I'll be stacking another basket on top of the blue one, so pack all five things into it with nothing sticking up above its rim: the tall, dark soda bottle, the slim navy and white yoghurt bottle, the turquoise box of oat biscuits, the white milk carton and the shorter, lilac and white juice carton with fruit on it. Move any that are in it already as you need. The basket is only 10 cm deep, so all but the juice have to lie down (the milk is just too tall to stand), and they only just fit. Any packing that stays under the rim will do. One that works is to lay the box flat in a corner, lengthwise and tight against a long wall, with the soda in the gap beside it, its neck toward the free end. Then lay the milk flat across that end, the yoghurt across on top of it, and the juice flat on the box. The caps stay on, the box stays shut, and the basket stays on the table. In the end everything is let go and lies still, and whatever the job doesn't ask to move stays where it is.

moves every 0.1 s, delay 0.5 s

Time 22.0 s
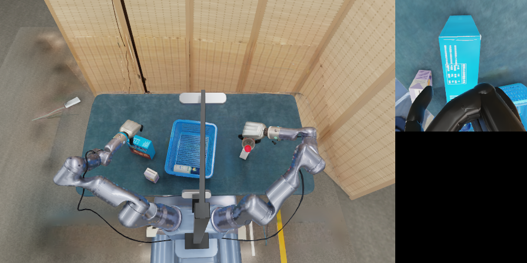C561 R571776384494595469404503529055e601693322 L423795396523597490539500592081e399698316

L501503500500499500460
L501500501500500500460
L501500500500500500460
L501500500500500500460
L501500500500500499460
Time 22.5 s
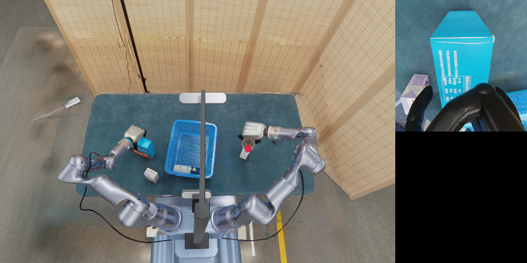C561 R571776384494595469404503529055e601693322 L426806394523597489539501592072e398705320

L503489501500501500460
L504478502499503502490
L514471505498510508490
L521473505496516514490
L530478503494521519490
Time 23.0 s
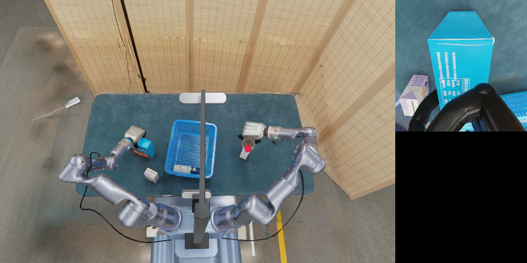C561 R571776384494595469404503529055e601693322 L426806394523597489538501592045e398704321

L532483502494524523490
L534486502497527523490
L532488501499528523490
L533490501501528522490
L536490501502529521490
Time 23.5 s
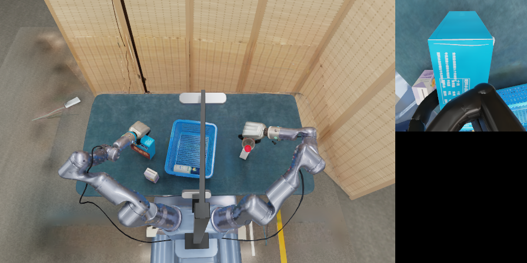C561 R571776384494595469404503529055e601693322 L431798394511598482549511587045e403696320

L534493500504530520490
L533494500504531518490
L533495500505532518490
L532497499504530517490
L532496500505532517490
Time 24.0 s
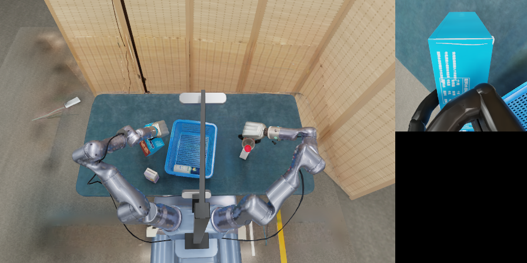C561 R571776384494595469404503529055e601693322 L450791394457589485574544551045e416688328

L531497499505531516490
L531497499506532515490
L531497499506532515490
L531498499506532515490
L531498499506532514490
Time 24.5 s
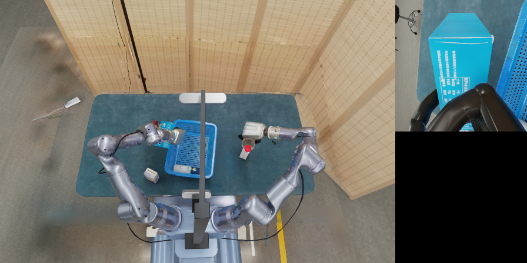C561 R571776384494595469404503529055e601693322 L467789394432568526572568510045e425690335

L528504499505532515490
L526509500504532516490
L517524499500528516490
L509535500497525516490
L499543498494517513490
